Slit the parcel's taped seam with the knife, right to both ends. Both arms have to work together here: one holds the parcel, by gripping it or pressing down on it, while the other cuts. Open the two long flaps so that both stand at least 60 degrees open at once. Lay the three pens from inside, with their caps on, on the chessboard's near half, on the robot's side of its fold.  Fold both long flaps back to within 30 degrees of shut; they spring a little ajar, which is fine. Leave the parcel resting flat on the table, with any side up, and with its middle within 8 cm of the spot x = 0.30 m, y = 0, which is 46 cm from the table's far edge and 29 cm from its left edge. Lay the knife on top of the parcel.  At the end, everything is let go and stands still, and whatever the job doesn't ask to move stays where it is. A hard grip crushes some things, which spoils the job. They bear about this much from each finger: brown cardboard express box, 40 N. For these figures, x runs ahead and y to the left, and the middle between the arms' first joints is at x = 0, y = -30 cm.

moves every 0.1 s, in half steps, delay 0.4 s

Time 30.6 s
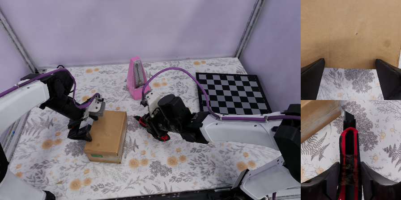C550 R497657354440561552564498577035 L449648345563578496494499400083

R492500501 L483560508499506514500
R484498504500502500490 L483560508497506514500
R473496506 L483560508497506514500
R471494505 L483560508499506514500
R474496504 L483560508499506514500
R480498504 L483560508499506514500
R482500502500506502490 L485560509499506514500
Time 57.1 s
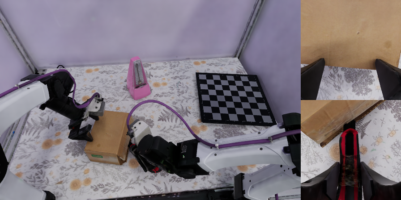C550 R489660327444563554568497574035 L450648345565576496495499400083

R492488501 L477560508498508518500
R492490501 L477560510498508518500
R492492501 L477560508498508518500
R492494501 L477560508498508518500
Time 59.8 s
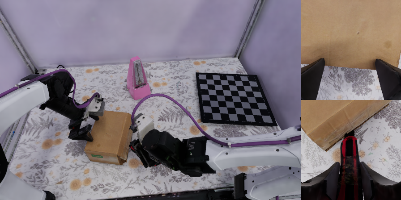C550 R490651328440557556568500573035 L450648345565576496495499400083

R532494525510464499490 L477560508498508518500
R532508519507452493490 L477560508498508518500
R527516509507444489490 L477560508498508518500
R531536491500450482490 L477560508498508518500
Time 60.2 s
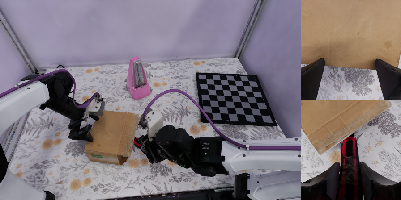C550 R493643332432545558566502575035 L450648345565576496495499400083

R533550473492456475490 L477560510498508518500
R547562468483458462490 L477560510498508518500
R567572472476458452490 L477560508498508518500
R555582487475454445490 L477560508498508518500
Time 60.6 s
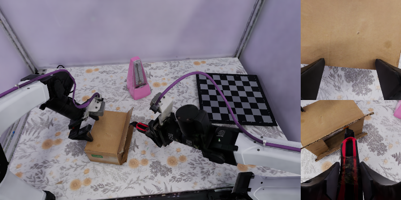C550 R497635340424538552557500582035 L450648345565576496495499400083

R533596487473448443490 L477560508498508518500
R510610475471448445490 L477560510498508518500
R509608467470452451490 L477560508498508518500
R518584457475466466490 L477560508498508518500
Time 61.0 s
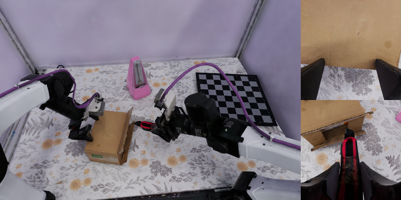C550 R503633343420544541543493590035 L450648345565576496495499400083

R522560460478476476490 L477560508498508518500
R524552460480484482490 L477560510498508518500
R524552460478488482490 L477560508498508518500
R524552462477492484490 L477560508498508518500
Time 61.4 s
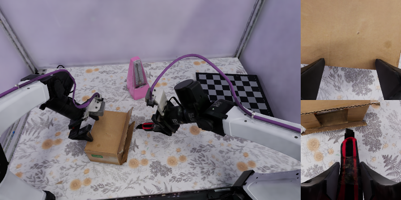C550 R500642345424560525524491597035 L450648345565576496495499400083

R523550464477492484490 L477560510498508518500
R523548466477494484490 L477560510498508518500
R521542470481496486490 L477560508498508518500
R516530475487498489490 L477560508498508518500
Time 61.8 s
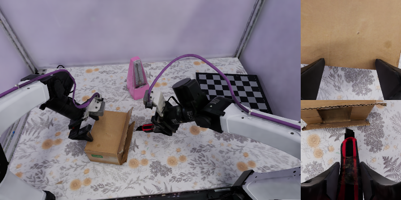C550 R500642344424561522520490598035 L450648345565576496495499400083

R512518483491500493490 L477560508498508518500
R509512489494500495490 L477560510498508518500
R505508492 L477560510498508518500
R502506496 L477560508498508518500
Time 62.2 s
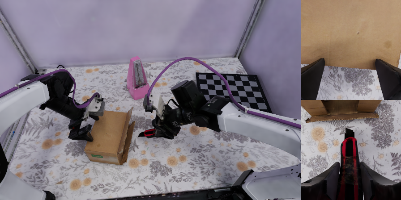C550 R502647341427566515517497598035 L450648345565576496495499400083

R500504498 L477560508498508518500
L477560508498508518500
L477560508498508518500
L477560508498508518500
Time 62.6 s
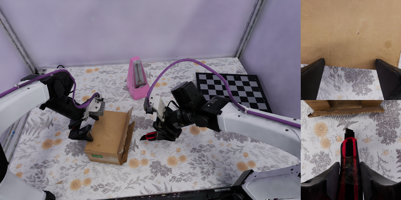C550 R503648340428568514517498599035 L450648345565576496495499400083

L477560508498508518500
L477560510498508518500
L477560508498508518500
L477560508498508518500
L477560508498508518500
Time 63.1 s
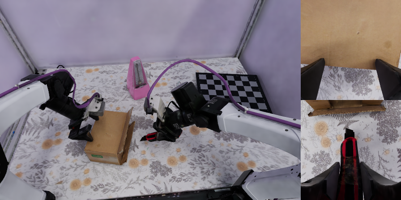C550 R503649340428568513517499599035 L450648345565576496495499400083

L477560508498508518500
L477560510498508518500
L477560508498508518500
R491494505 L479558508498508518500
R483490506502498502490 L479554508498510518500
R467482511502496502490 L481548506498512520500
R450474515502494502490 L483542506498514520500
R436468520504492502490 L484536504498516518500
R432468522504494504490 L486530503498518518500
R436480518504496502490 L486526503498518518500
R440488519504496502490 L486524503498516518500
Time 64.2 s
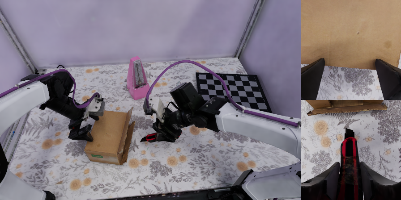C550 R501650340429569511516500599035 L450648345565576496495499400083

R450498519504496502490 L484524504500514518500
R460502520506498505490 L483524506501510516500
R476506520505498507490 L483524506501508516500
R484508517507496507490 L481524506499508516500
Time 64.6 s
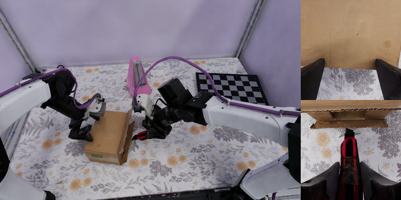C550 R494649341428569508511500599035 L450648345564577493491499400083

R495514514506492505490 L481524506499508516500
R507524509504488502490 L481524506499508514500
R516534503502484500490 L481524506499508514500
R522536506502484500490 L481524506499508516500
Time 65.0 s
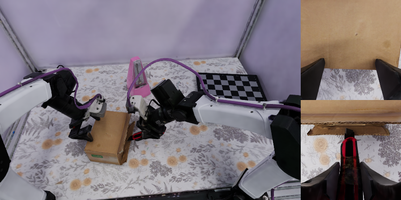C550 R489651343428569507510500600035 L450648345563577493489499401083

R522536504502484498490 L481524506499508516500
R518536502502486498490 L481524506499508514500
R516534501502488496490 L481524506499508514500
R516536499502490496490 L481524506499508516500
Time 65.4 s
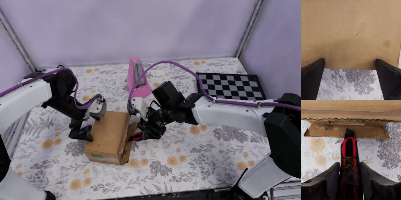C550 R491656344428569505506499600035 L450648345563577493489499401083

R518538500501490494490 L481524506499508514500
R522546500499492492490 L481524506499508514500
R526552498499494488490 L483524506499508514500
R528554499497494488490 L481524506499508514500
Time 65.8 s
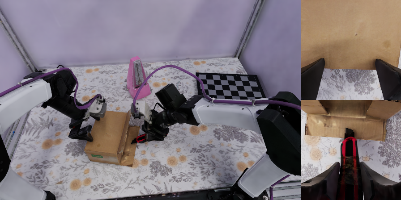C550 R493659345428569502501498600035 L450648345563577493489499401083

R526550496499494488490 L481524506499506514500
R528548497499494488490 L481524506499506516500
R522538496499496490490 L481524506499506516500
R518528496499496492490 L481524506499506514500
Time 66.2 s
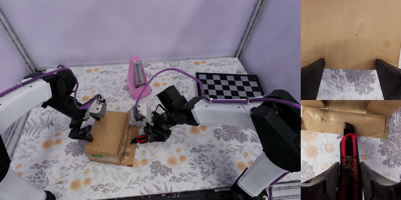C550 R495664345429571501499498600035 L450648345563577492489499401083

R514508499496492498490 L481524506499506514500
R512494503496488504490 L481524506499506516500
R505468511495478514490 L483524506499506514500
R497440516494468524490 L481524506499506514500
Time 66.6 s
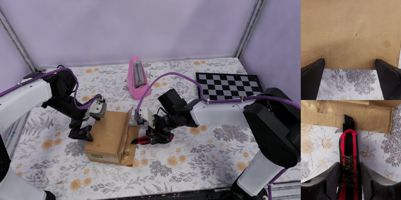C550 R497668345431572500497497600035 L450648345563577492489499401083

R487428515493464528490 L481524506499506516500
R483430510493464528490 L481524506499506514500
R489456491492472519490 L481524506499506514500
R494478479491480511490 L481524506499506516500
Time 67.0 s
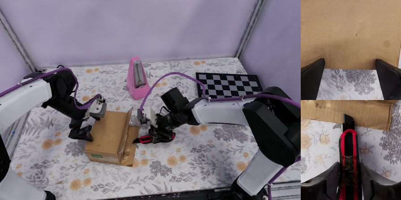C550 R499667348428570496492498600035 L450648345563577492489499401083

R498488478491486505490 L481524506499506516500
R497490484492490503490 L481524506499506514500
R499490488492492503490 L481524506499506514500
R497490490494494503490 L481524506499506516500
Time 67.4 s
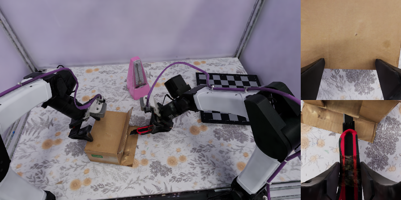C550 R497659351422562489482495598035 L450648345563577492489499401083

R497490494496496504490 L481524506499506516500
R498492498 L481524506499506514500
R500494500 L481524506499506514500
R500496502 L481524506499506514500
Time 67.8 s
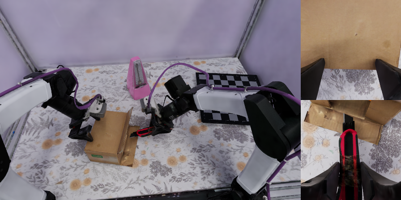C550 R497659349422561485479497598035 L450648345563577492489499401083

L481524506499506516500
L481524506499506516500
L481524506499506514500
R488496501 L481524506499506514500
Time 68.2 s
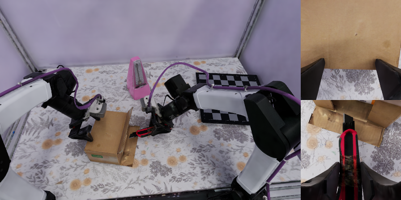C550 R497658349422560482477499597035 L450648345563577492489499401083

R474492500500498500490 L481524506499506514500
R450484497500498502490 L481524506499506516500
R430480496498496504490 L481524506499506514500
R425482481496496504490 L481524506499506514500
R426482477 L481524506499506514500
R447488467 L481524506499506516500
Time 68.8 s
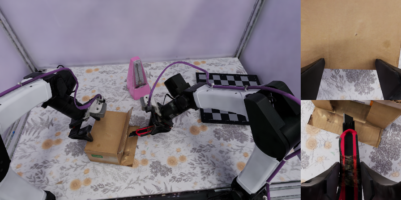C550 R495656350421559483477497597035 L450648345563577492489499401083

R463492462 L481524506499506516500
R480498476502508500490 L481524506499506514500
R495500489504508500490 L481524506499506514500
R513500489506508501490 L481524506499506514500
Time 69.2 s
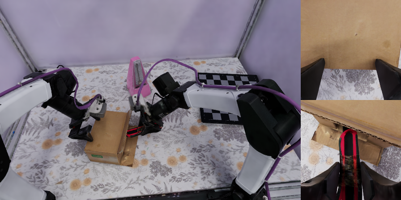C550 R484654345421557477472500596035 L450648345563577492489499401083

R526498482508508501490 L481524506499506514500
R539500471508508501490 L481524506499506514500
R545498470508508501490 L481524506499506516500
R547498468504506500490 L481524508499506516500
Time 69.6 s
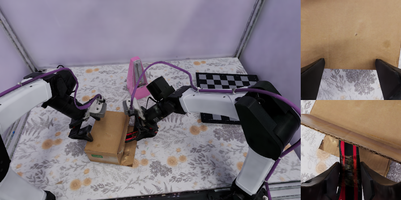C550 R482654341421556476472502596035 L450648345563577492489499401083

R549500468504504500490 L481524508499506516500
R546500464504506500490 L481524508501506514500
R542502456504506500490 L481522508501506514500
R528500454504504500490 L483522508501506514500
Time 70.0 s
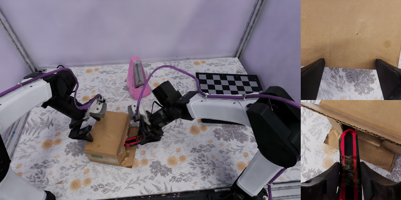C550 R488655336421557477472500596035 L450648345563577492489499401083

R516500459504506500490 L483522508501506514500
R508502477504514500490 L483522508501506514500
R507506487502520498490 L483522508501506514500
R512506505502540498490 L481522508503506514500
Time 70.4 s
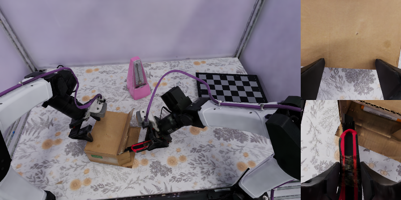C550 R494655331421557478474500596035 L450648345563577491489498401083

R514504517504556500490 L481522508503506514500
R510502517504570500490 L481522508503506514500
R504496518506578503490 L483522508501506514500
R490492519506584503490 L483522508501506514500
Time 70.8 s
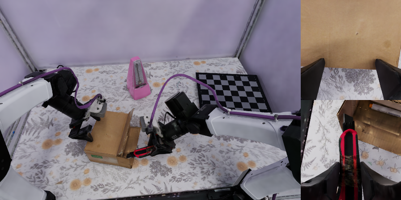C550 R496654327420557482478501598035 L450648345563577491488498401083

R484492521506588505490 L483522508501506514500
R480494522506594505490 L483522508503506514500
R482494524505598507490 L483522508503506512500
R481490526507600509490 L483522508503506512500
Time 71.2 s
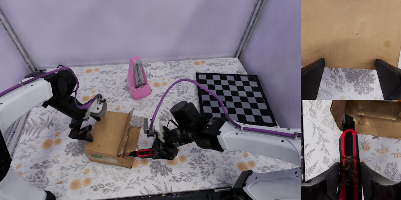C550 R498655325419559503504500600035 L450648345563577491488498401083

R485488529507602511490 L481522506501506514500
R487486533507592513490 L481522506501506514500
R487474537511584515490 L481522506501506514500
R494470540510564517490 L481522508503506514500
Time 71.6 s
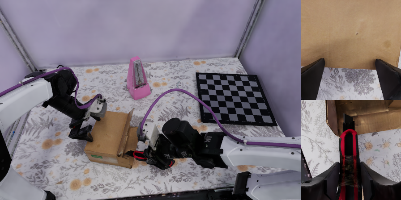C550 R494656321426562528535499594035 L450648345563577491488498401083

R501474536511546513490 L481522508503506514500
R507480533509532511490 L481522508501506514500
R506482527509524509490 L481522508501506514500
R502482522509520509490 L481522508503506514500
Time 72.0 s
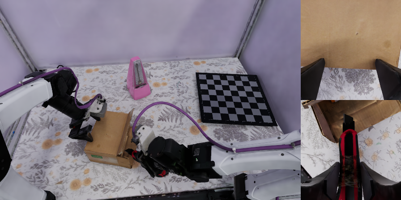C550 R492657321437562547559498581035 L450648345563577491488498401083

R502482522509518509490 L481522508503506514500
R500482518509516507490 L481522508501506514500
R499484516509512507490 L483522508501506512500
R497486512508508505490 L483522508503506512500
